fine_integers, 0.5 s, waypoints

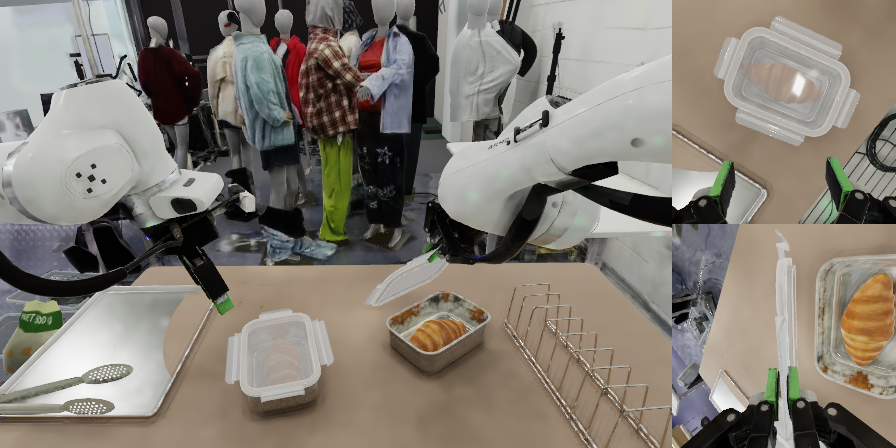R 510 -179 194, 48 35 -80, -64 -48 -60, 6. L 382 183 196, 15 -22 -96, -81 -59 1, 78. Camera -145 -41 554, 91 5 -41, 3 -100 -5
51037,-17931,19434,-22691,11455,-3838,593,38152,18266,19620,26641,-13557,3569,7751

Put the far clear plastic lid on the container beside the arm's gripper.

48899,-19592,18430,-22675,11449,-3851,25,38139,18329,19598,26781,-13523,3501,7763
